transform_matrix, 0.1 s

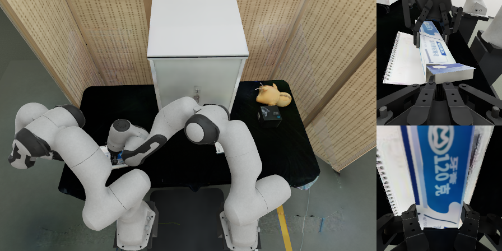R 287 410 47, -6 38 -92, -97 -24 -3, 58. L 268 539 54, -8 -89 -44, -98 0 18, 4. Camera -194 2 1182, 52 0 -86, 1 -100 1
right matrix: 0.228 -0.972 -0.064 0.287 -0.896 -0.235 0.376 0.410 -0.381 -0.028 -0.924 0.047; gripper: 0.058
left matrix: 0.159 -0.984 -0.084 0.268 -0.450 0.003 -0.893 0.539 0.879 0.180 -0.442 0.054; gripper: 0.004

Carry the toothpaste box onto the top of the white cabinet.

right matrix: 0.210 -0.976 -0.060 0.289 -0.903 -0.217 0.370 0.410 -0.374 -0.024 -0.927 0.044
left matrix: 0.153 -0.984 -0.090 0.267 -0.449 0.012 -0.894 0.542 0.881 0.177 -0.440 0.049
